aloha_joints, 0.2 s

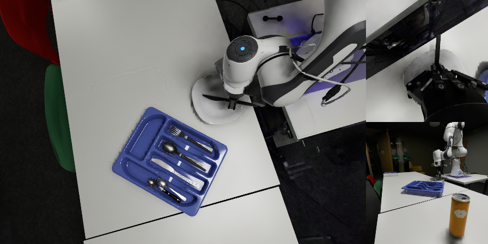R joints 19 11 -8 -153 20 155 23, 360 73 49, -17 8 -98, 51 86 -1, 13. Camera 626 272 817, -7 -21 -97, -96 26 1
[0.339, 0.188, -0.143, -2.677, 0.355, 2.700, 0.399, 0.15]

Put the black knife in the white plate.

[0.339, 0.175, -0.144, -2.693, 0.364, 2.716, 0.380, 0.28]
